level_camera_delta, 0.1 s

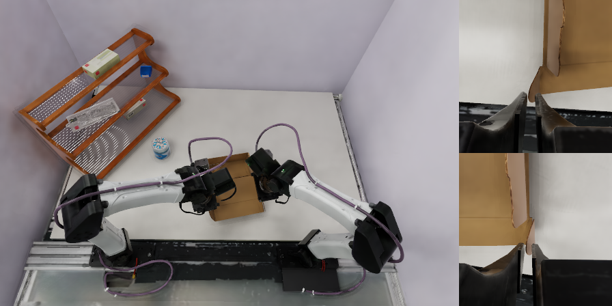R 155 877 364, -7 94 34, 98 -1 22, 11. L -30 876 326, 7 93 35, 97 -15 20, 11. Camera 969, 4 85 52, 100 -5 0

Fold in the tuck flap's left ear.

R498499498499499501504 L506500500497500509504
